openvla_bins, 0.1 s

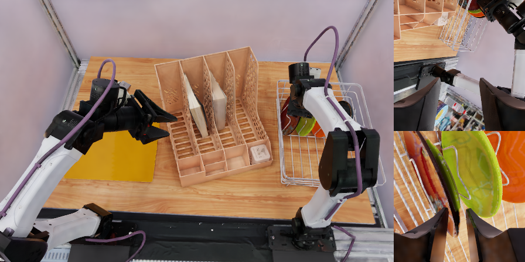R 354 -59 989, 37 5 93, 90 22 -38, 24. L -78 -16 752, 69 -10 71, 45 -72 -54, 45. Camera 953, -2 -52 -85

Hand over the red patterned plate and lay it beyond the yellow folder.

128 128 128 128 128 128 71 128 128 128 128 128 128 136
